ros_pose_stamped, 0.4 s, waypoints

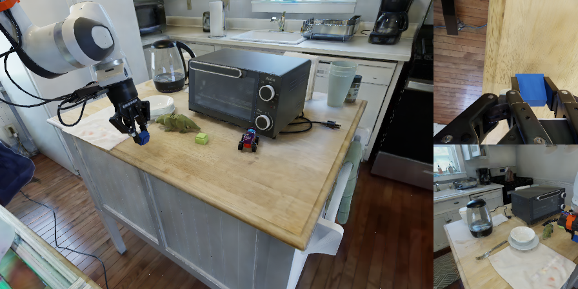R 417 -38 52, 0 -24 -97, 100 8 -2, 32. Camera 22 -557 413, 70 45 -55, 52 -85 -4
pose: {position: {x: 0.4167, y: -0.0384, z: 0.0518}, orientation: {x: 0.672, y: 0.731, z: -0.087, w: 0.083}}
gripper: {position: 0.0319}

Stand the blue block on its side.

pose: {position: {x: 0.4348, y: -0.0717, z: 0.0324}, orientation: {x: 0.661, y: 0.695, z: -0.197, w: 0.204}}
gripper: {position: 0.0002}
